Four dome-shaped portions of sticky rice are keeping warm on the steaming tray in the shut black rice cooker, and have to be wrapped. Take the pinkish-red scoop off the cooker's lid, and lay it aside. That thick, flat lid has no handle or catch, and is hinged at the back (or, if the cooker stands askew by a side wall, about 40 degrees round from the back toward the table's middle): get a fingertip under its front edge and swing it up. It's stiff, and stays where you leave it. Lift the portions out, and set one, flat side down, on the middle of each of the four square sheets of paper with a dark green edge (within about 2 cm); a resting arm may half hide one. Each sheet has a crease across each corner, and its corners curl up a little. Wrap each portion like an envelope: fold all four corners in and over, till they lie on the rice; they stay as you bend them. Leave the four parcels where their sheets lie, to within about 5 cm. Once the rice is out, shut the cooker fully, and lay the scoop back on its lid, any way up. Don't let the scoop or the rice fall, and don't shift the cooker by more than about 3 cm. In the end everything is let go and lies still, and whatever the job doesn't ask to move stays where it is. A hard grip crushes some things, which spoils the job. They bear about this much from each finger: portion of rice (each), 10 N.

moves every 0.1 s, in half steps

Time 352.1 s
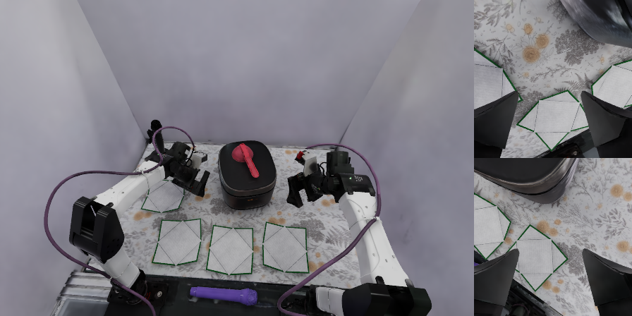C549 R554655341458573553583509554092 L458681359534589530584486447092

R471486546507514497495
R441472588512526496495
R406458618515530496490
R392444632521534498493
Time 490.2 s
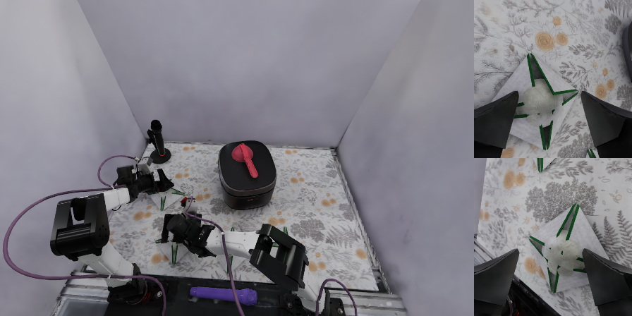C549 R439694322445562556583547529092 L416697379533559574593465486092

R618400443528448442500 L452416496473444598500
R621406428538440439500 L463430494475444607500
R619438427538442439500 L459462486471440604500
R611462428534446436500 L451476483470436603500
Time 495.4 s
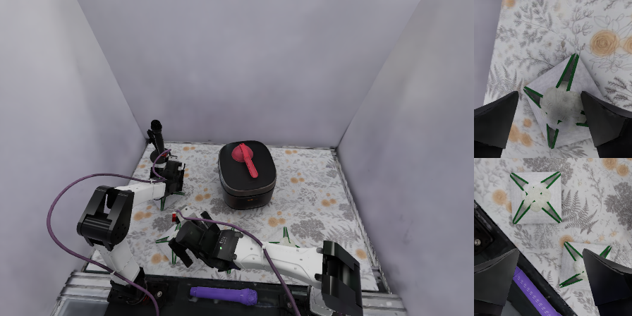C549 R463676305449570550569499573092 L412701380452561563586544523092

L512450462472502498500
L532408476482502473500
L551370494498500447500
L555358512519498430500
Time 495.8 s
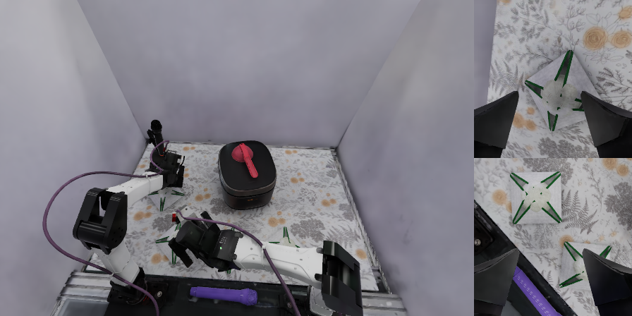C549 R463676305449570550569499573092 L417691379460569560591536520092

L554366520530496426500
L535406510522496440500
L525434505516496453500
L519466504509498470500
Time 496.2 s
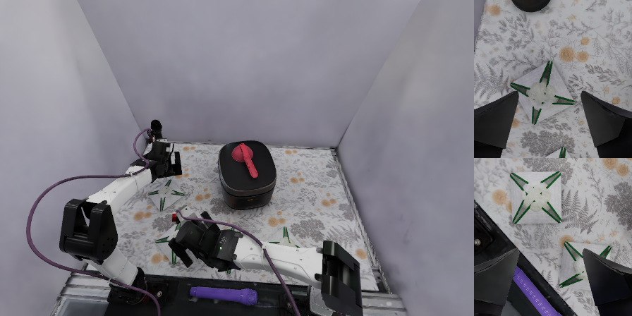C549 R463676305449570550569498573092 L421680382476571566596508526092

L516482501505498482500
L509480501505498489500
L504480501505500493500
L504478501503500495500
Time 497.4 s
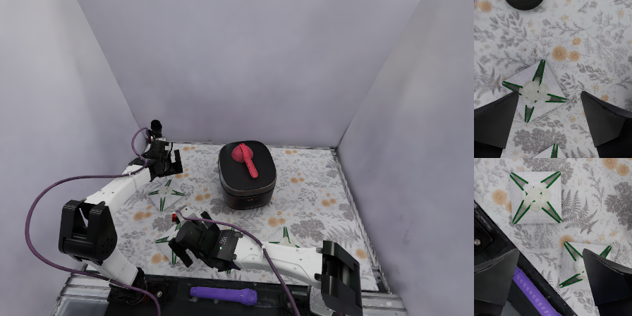C549 R463676305449570550569498573092 L423678382480572567596502527092

L497494501
hold
hold
hold
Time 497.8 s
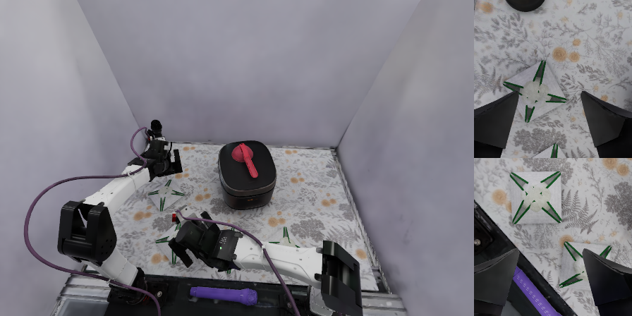C549 R463676305449570550569498573092 L423677382480571567596502527092

hold
hold
hold
hold
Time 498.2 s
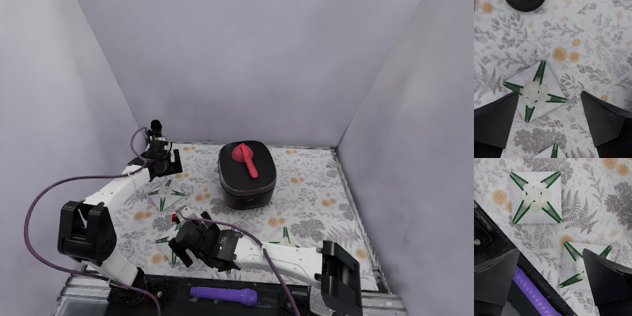C549 R463676305449570550569498573092 L423677382480571567596502527092

hold
hold
hold
hold
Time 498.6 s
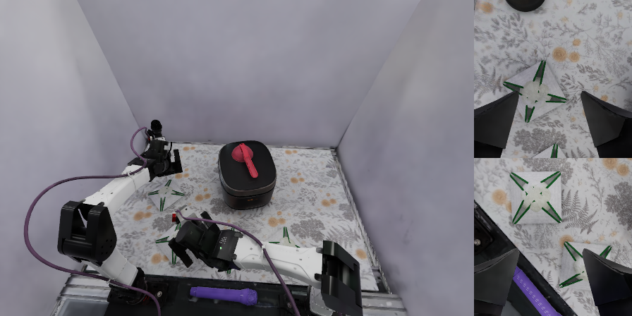C549 R463676305449570550569498573092 L423677382480571567596502527092

hold
hold
hold
hold
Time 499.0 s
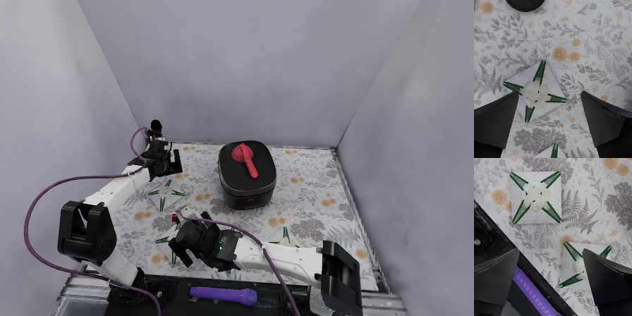C549 R463676305449570550569498573092 L423677382480571567596501527092

done
